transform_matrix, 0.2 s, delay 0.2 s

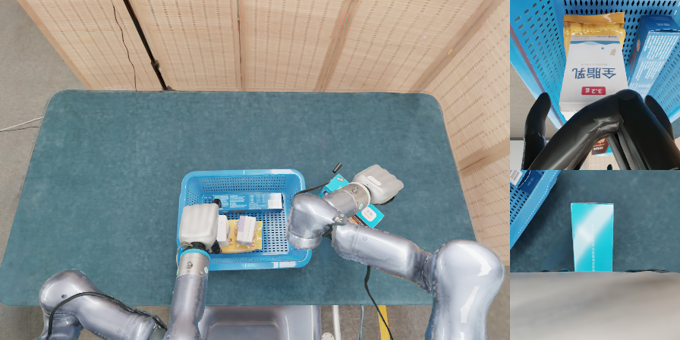R 445 -291 178, 11 11 -99, 69 -73 0, 60, tips -22 88 125, -34 137 136, -34 78 85, -46 79 69, -62 78 62. L 356 67 143, 4 -50 -87, 100 7 0, 99, tips 27 72 135, 37 157 132, 37 79 83, 48 81 66, 63 82 57. Camera 230 -16 856, 38 -1 -93, 3 -100 2
right matrix: 0.720 0.685 0.110 0.445 0.677 -0.728 0.108 -0.291 0.154 -0.003 -0.988 0.178; gripper: 0.060; thumb: -0.022 0.088 0.125; index: -0.034 0.137 0.136; middle: -0.034 0.078 0.085; ring: -0.046 0.079 0.069; little: -0.062 0.078 0.062
left matrix: -0.057 0.998 0.035 0.356 0.866 0.067 -0.495 0.067 -0.497 0.002 -0.868 0.143; gripper: 0.099; thumb: 0.027 0.072 0.135; index: 0.037 0.157 0.132; middle: 0.037 0.079 0.083; ring: 0.048 0.081 0.066; little: 0.063 0.082 0.057

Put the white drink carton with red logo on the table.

right matrix: 0.720 0.685 0.110 0.446 0.677 -0.728 0.109 -0.292 0.154 -0.004 -0.988 0.178; gripper: 0.068; thumb: -0.022 0.088 0.124; index: -0.034 0.136 0.136
left matrix: -0.055 0.998 0.034 0.356 0.867 0.064 -0.494 0.067 -0.495 0.003 -0.869 0.143; gripper: 0.057; thumb: 0.024 0.087 0.124; index: 0.039 0.138 0.134
